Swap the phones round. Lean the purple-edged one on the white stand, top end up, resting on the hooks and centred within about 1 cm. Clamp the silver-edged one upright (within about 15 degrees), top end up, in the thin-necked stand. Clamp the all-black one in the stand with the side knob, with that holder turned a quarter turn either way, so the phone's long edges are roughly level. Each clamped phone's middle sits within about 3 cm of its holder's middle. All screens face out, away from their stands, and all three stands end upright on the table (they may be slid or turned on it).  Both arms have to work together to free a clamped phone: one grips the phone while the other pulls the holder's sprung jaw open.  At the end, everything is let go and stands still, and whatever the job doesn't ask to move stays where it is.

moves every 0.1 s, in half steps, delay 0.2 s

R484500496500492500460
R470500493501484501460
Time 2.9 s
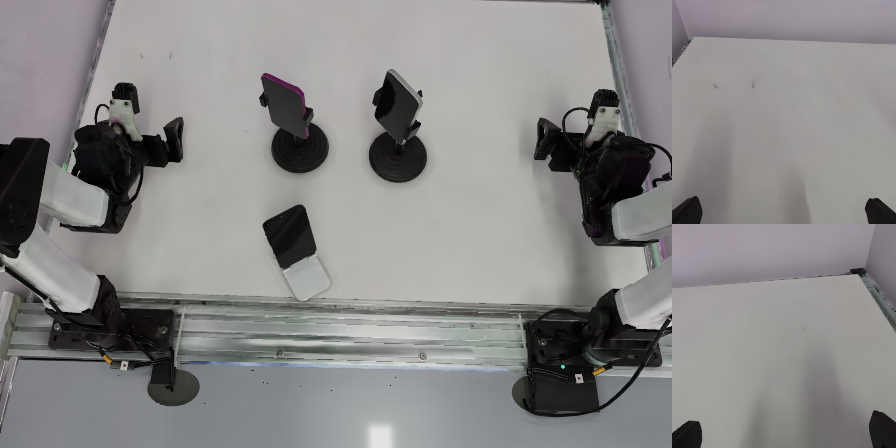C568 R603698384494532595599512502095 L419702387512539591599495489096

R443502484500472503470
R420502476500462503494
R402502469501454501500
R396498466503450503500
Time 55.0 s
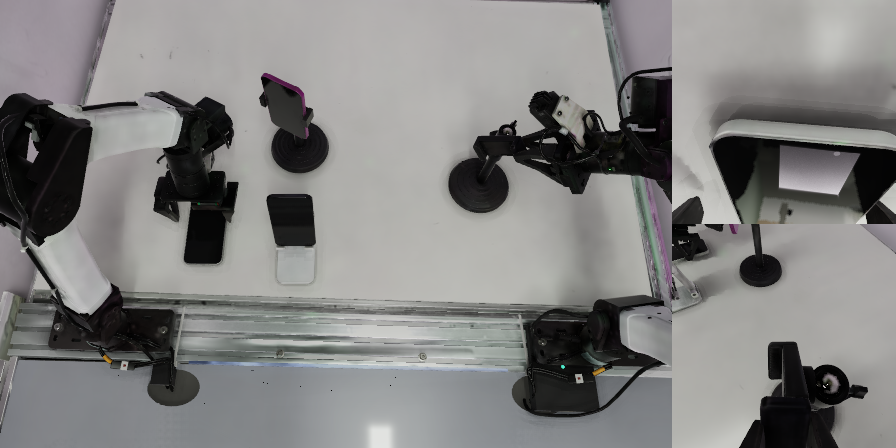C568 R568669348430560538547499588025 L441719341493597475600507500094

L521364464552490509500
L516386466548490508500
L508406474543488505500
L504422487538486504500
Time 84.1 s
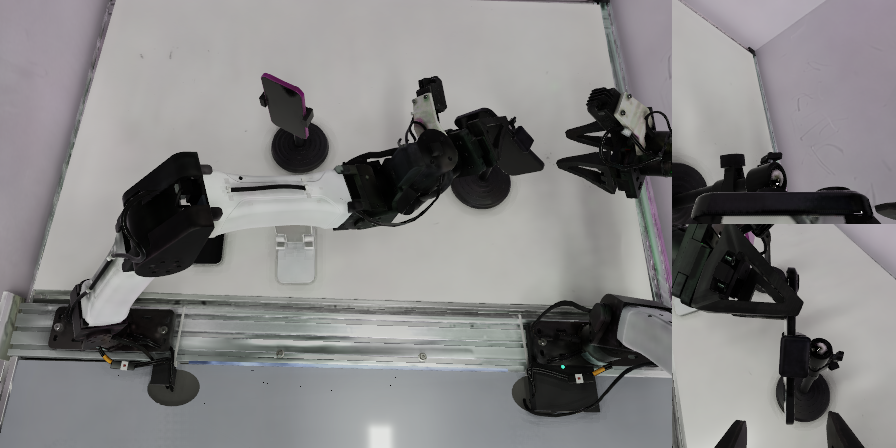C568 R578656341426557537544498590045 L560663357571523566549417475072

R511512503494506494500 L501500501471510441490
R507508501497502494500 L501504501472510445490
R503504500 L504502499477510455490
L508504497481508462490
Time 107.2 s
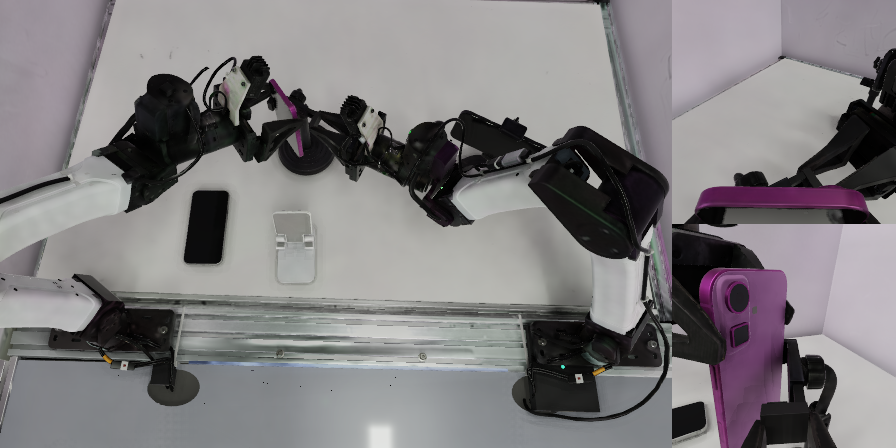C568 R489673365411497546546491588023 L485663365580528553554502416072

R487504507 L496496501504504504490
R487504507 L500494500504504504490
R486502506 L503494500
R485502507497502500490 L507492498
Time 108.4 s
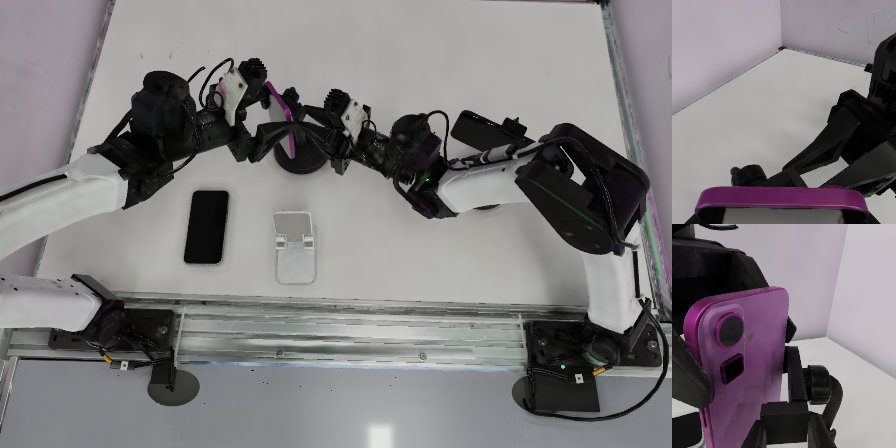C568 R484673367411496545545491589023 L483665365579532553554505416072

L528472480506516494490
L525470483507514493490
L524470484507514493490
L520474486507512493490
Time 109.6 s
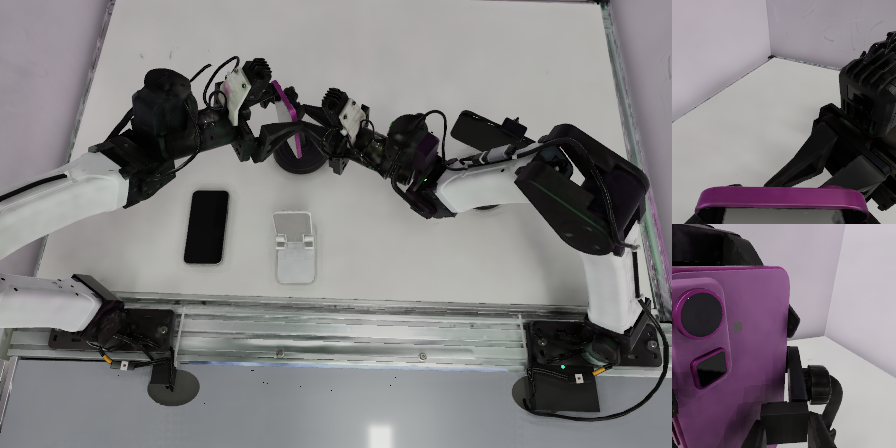C568 R483672367411497546546492588023 L486662363583529549549506413072

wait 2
R500500500 L494504500499496501490
R501498499 L491506497496494501490
L480514489493488504490
L470524479490482507490
L454532470485472513490
L443550464476464519490
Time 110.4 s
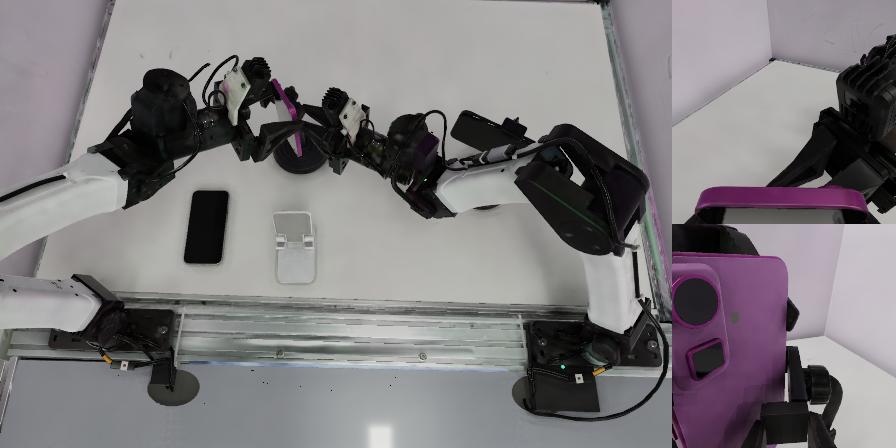C568 R483672367411497546546492588023 L486660363582527550550507414072

L443546467466454523490
L443538473462444525490
L449522472459438525490
L453498474461432523490
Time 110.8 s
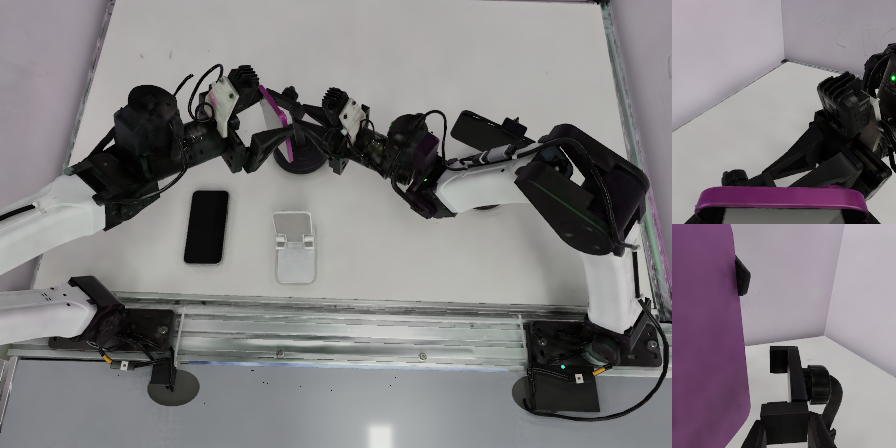C568 R483672367411497546546492588023 L482657357576529558559507419072

L451486461462430519490
L447494448462428516490
L441522463468440516490
L437538459471440516490
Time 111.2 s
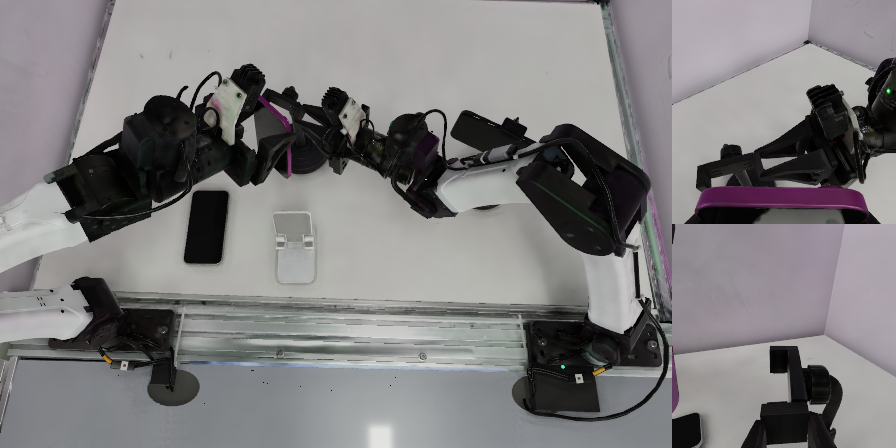C568 R483672367411497546546492588023 L483650349562541567573500432072

L437544453471440516490
L443536458478446514490
L455534448480448512490
L451546450485442513490
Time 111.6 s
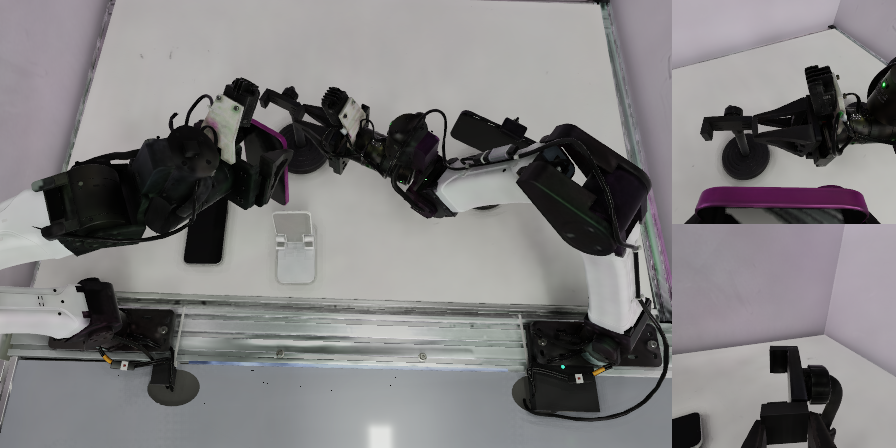C568 R483672367411498546546492588023 L482648339550550571584493446072

L457560447489436514490
L465568447493434513490
L464578468503430514490
L466580484510430515490
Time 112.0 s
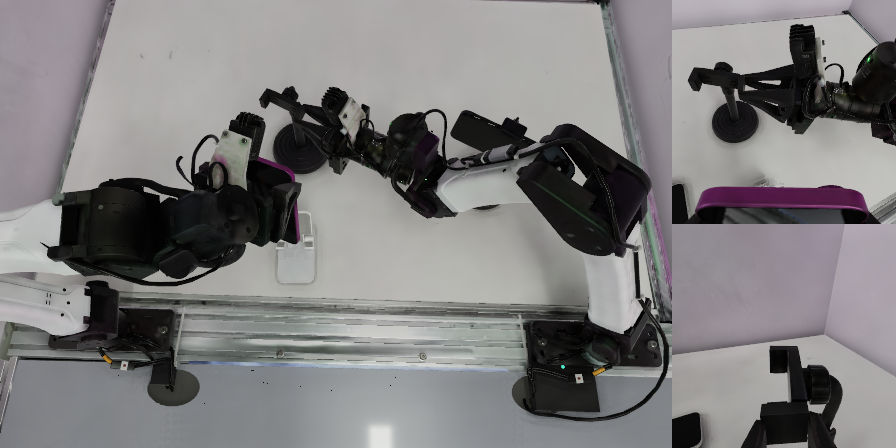C568 R483672367411498546546492588023 L484652326540558571591486460071

L459556502517442514490
L461548509523452514490
L463538512527462515490
L470536513529470519490
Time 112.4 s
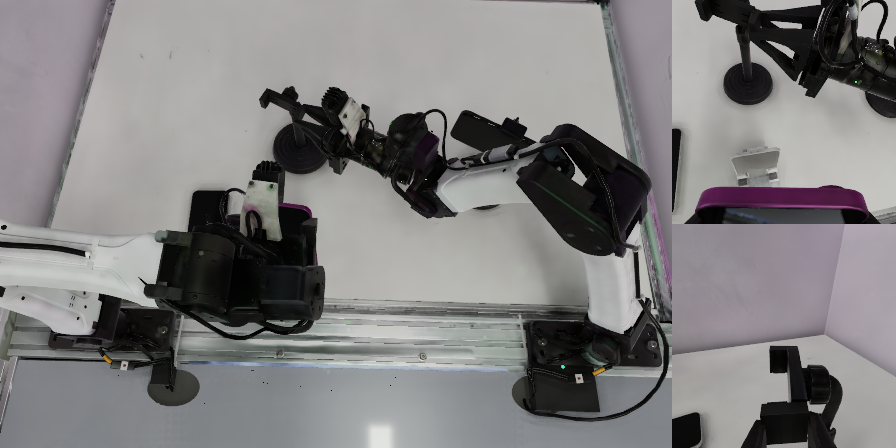C568 R483672367411498546546492588023 L487666320521564574598487484071

L472528515529476522490
L468520519527482524490
L464508523527486524490
L465506525527490524490
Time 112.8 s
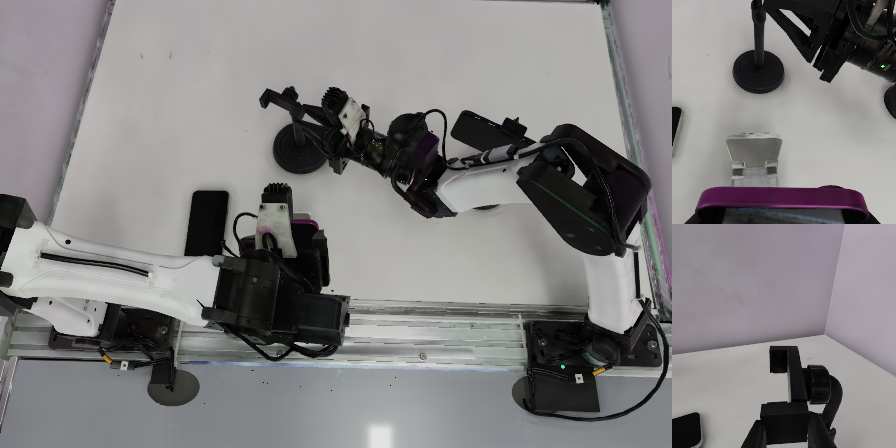C568 R483672367411498546546492588023 L490674318512563577599487496071

L464506523527492526490
L464506523527494526490
L465502522527494526490
L462502525526496528490
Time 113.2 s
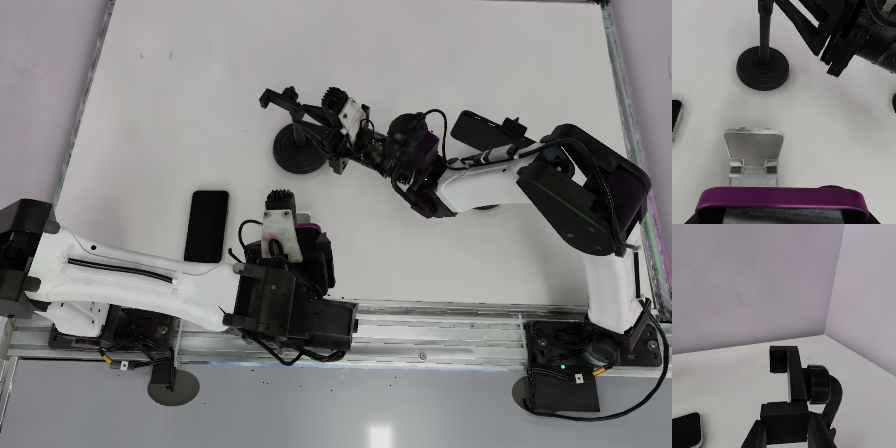C568 R483672367411498546546492588023 L490678318508562578599487500071

L459502527527496529490
L457500528526496528490
L455498529526496528490
L457496528526498528490
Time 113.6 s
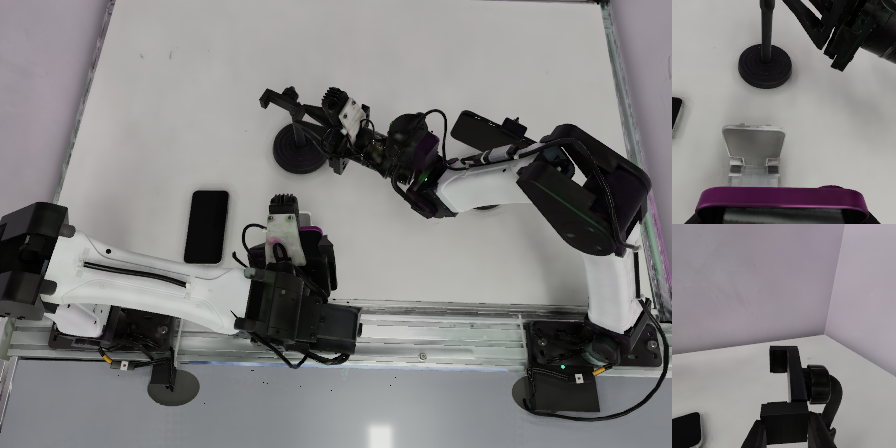C568 R483672367411498546546492588023 L491680318507562578599488501071

L455494526526498528490
L455494526526498528490
L455496526524498529490
L454496528524498529490
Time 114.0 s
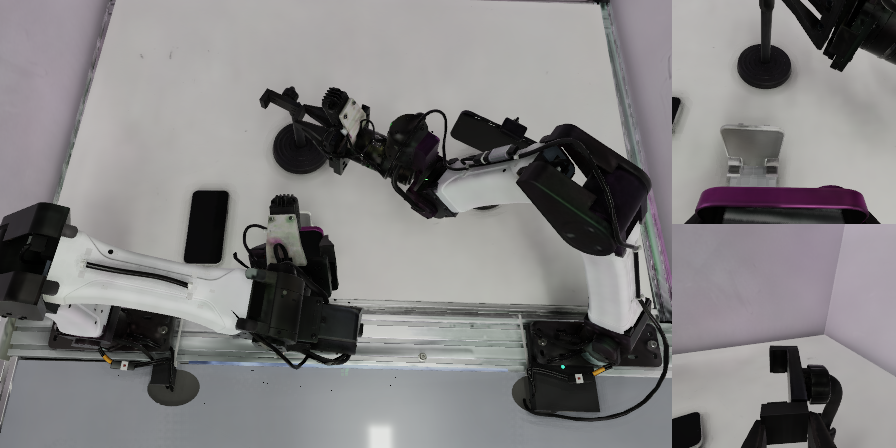C568 R484672367411498546546492588023 L491680318507561579599488501071

L455494523523498528490
L459490519520500525490
L468484516516500521490
L475484512512500517490
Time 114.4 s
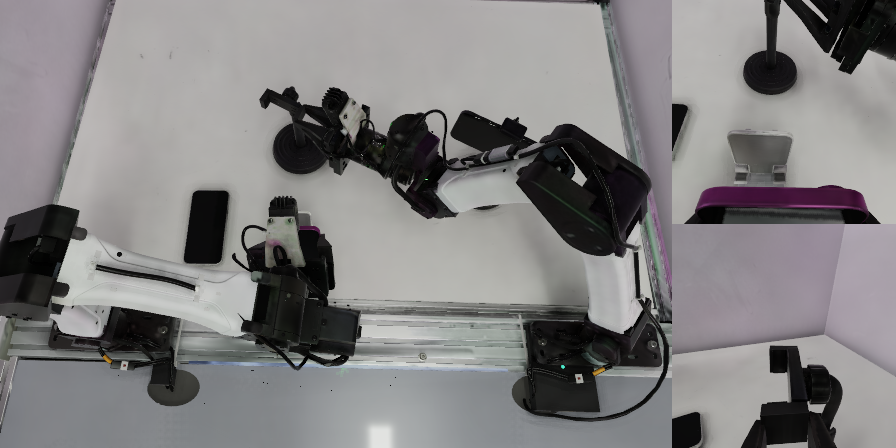C568 R484672367411498546546492588023 L489681319504558582600492501071

L480488506507500513490
L486494503503500511490
L492498500500500506490
hold
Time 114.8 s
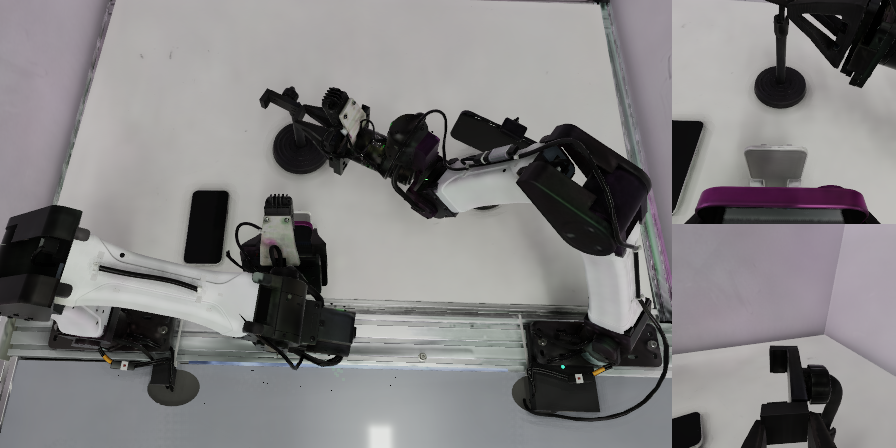C568 R484673367411498546546492588023 L486680321500553585600498501071

hold
hold
hold
hold
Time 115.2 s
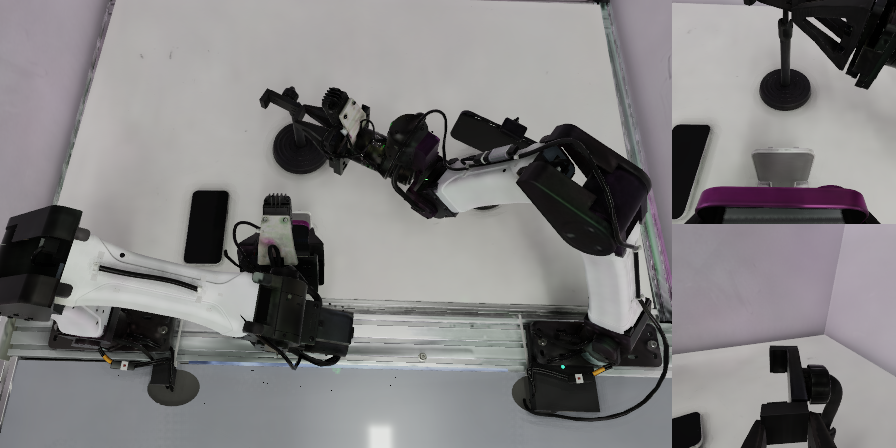C568 R484673367411498546546492588023 L485679321499552585600500501071

hold
L507496507504502499490
L510488515510502498490
L512484528513504498490
L516480541517502497490
L512482554517502497490
L508484558516500498490
L504492554511500497490
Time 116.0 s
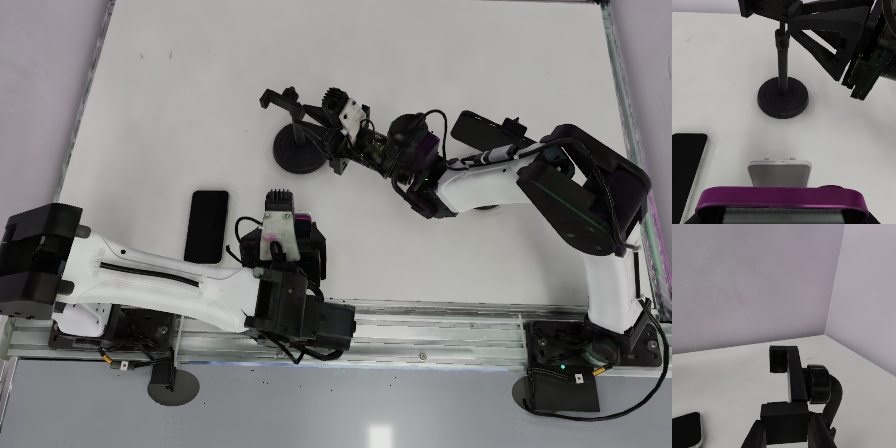C568 R484673367411498546546492588023 L486678324499549587600500501071

L504490548508500494490
L503494537506500491490
L503498528503500489490
L506502520501502490490
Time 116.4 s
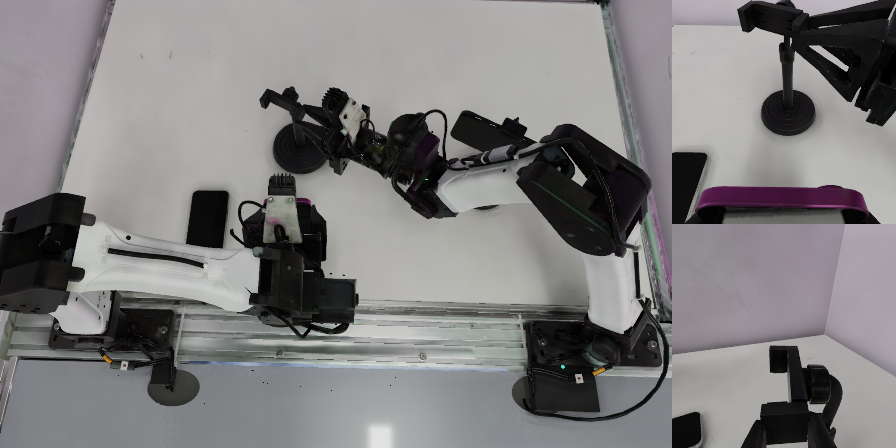C568 R484673367411498546546492588023 L485680332496545589600503502071

L506506514501502490490
L507500510501502490490
L507498507498500490490
L506500506498500490490
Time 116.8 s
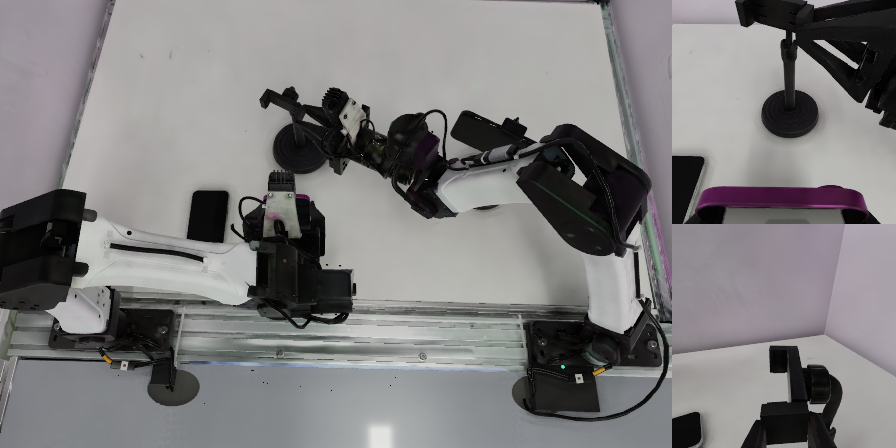C568 R484673367411498546546492588023 L485683334496545589600503502071

L504502504497500492490
L504508504497500492490
L503512503497500494490
L503512503497500494490
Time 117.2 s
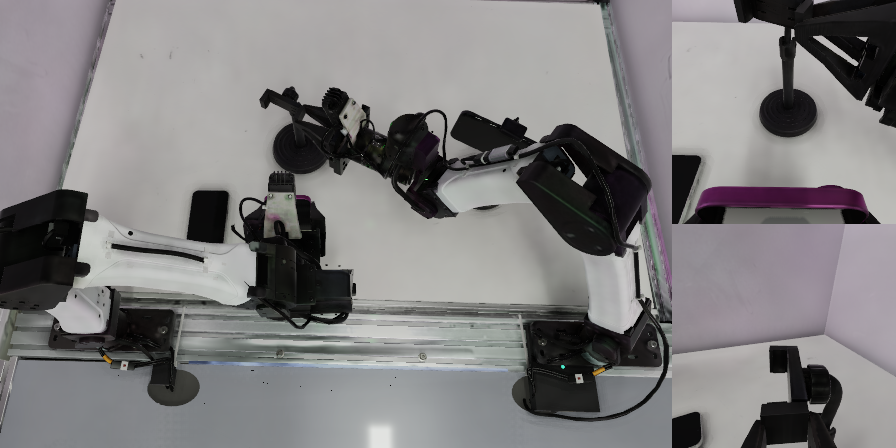C568 R484673367411498546546492588023 L485684334497545589600502502071

L503510506496500496490
L504508504497500494490
L504506504497500494490
L504506504
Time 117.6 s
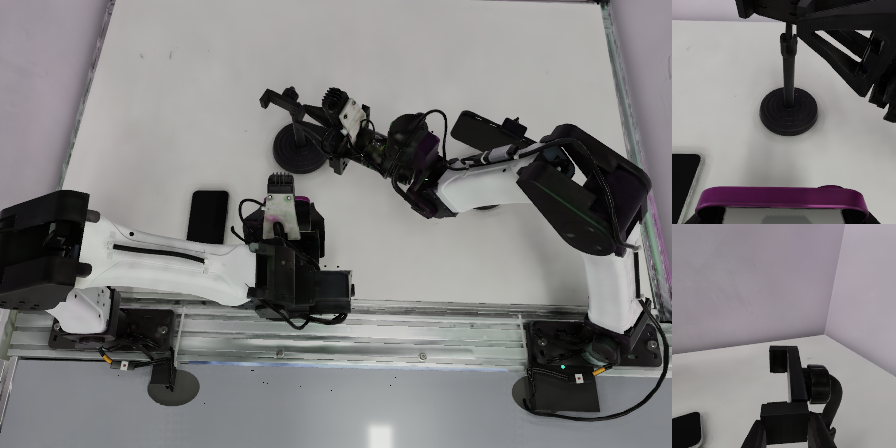C568 R484673367411498546546492588023 L484685334497545589600502502071

L504506504
L504504504
L503504503
L503502500
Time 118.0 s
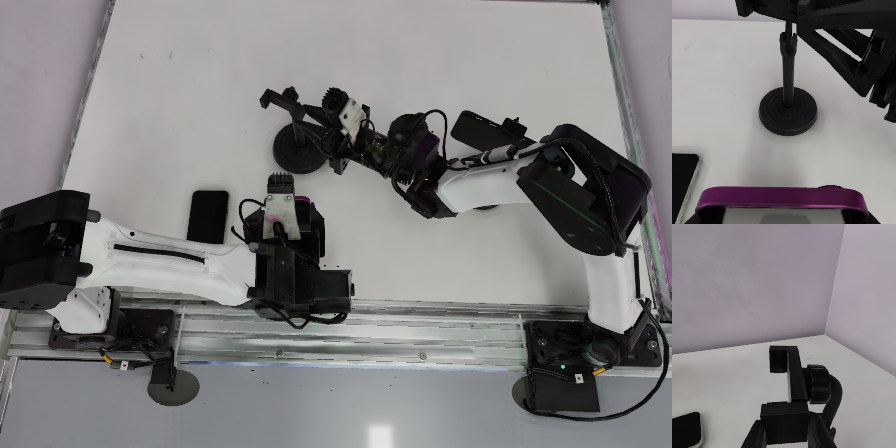C568 R484673367411498546546492588023 L485685334497545589600501502071

hold
hold
L499502499496500499524
L499502499496500499525
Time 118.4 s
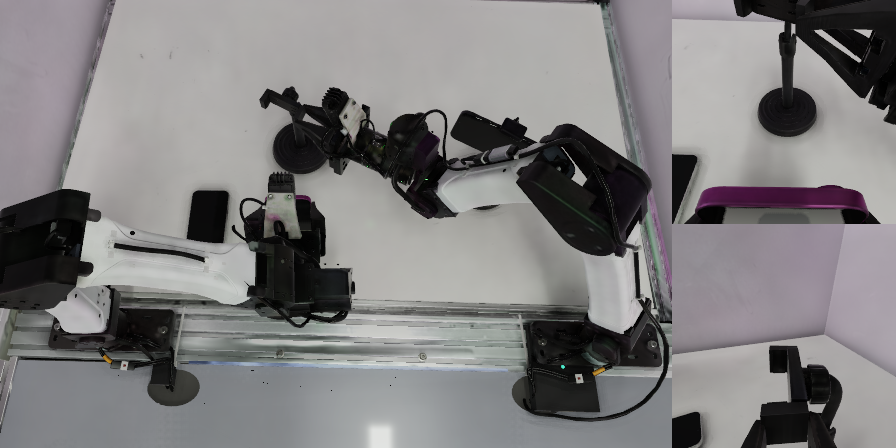C568 R484673367411498546546492588023 L485685335498545589600501502071

L499502499497500500520
hold
hold
hold
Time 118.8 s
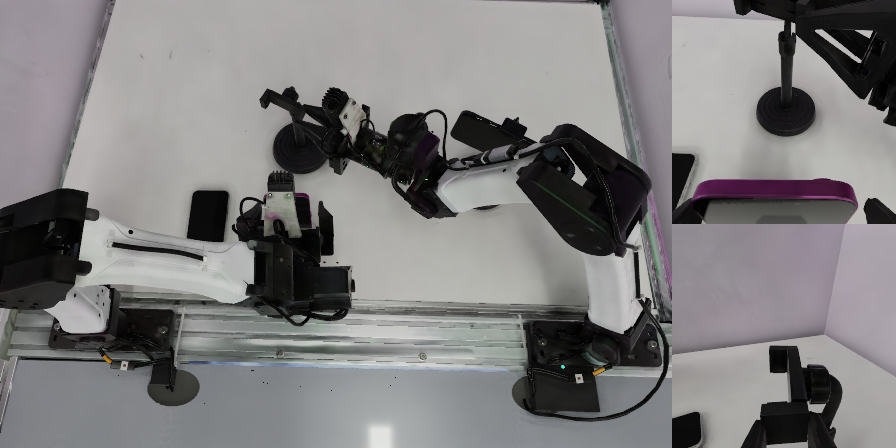C568 R484673367411498546546492588023 L485685335498546589600500502094

hold
L497500497
L496500499
L489498495500498503500
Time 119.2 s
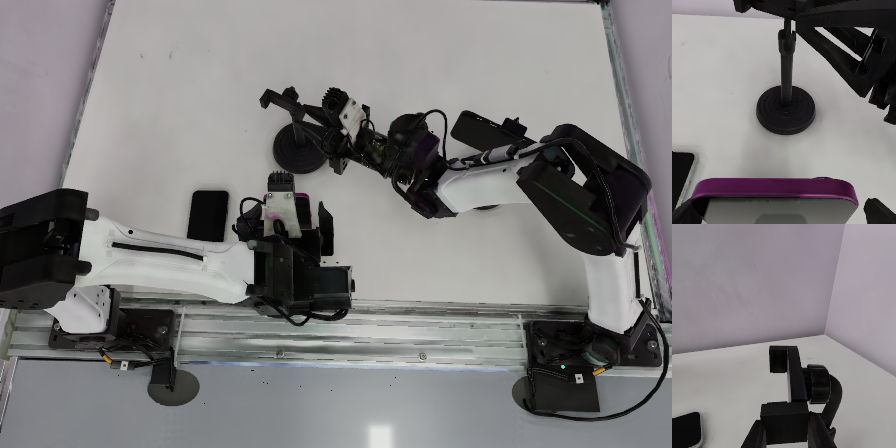C568 R484673367411498546546492588023 L485685335498547588600500502094

L483496492499496504500
L483494478496496507500
L485490466496498507500
L495476453489500506500
L503466448483504506500
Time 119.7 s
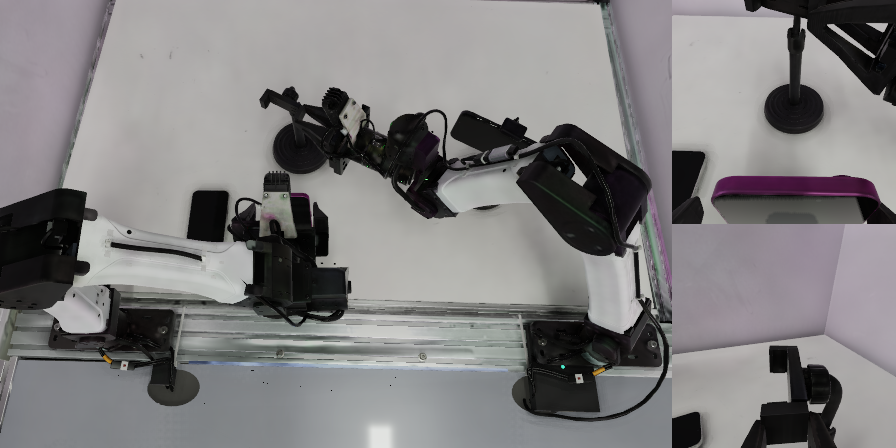C568 R484673367411498546546492588023 L482686334495547588600503504094

L502452455470504505500
L495446462462506505500
L484436482453506502500
L480434495449510501500
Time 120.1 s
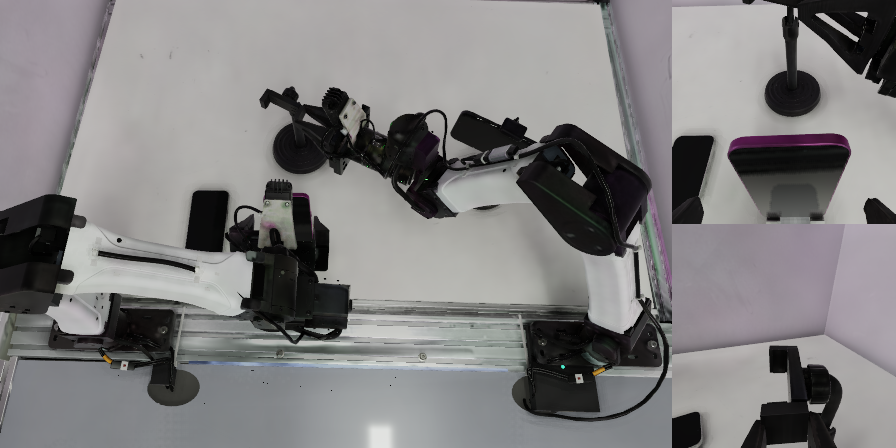C568 R484673367411498546546492588023 L483681327497555584600506500094

L471446522446510504500
L467460534445510505500
L465480544444510506500
L465494550444512506500
